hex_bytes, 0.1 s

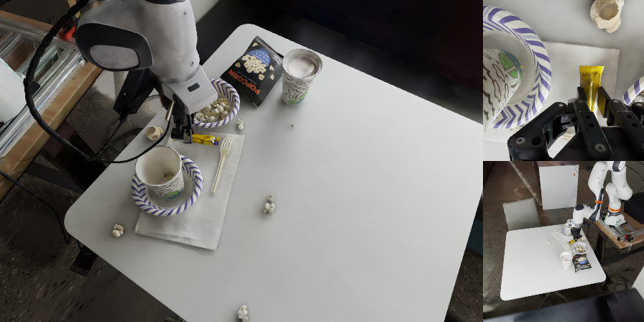R -119 615 382, -2 100 -8, 12 8 99, 20. Camera 653, 1 89 46, 100 -1 0

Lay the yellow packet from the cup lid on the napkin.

7FF806823800800800FFF
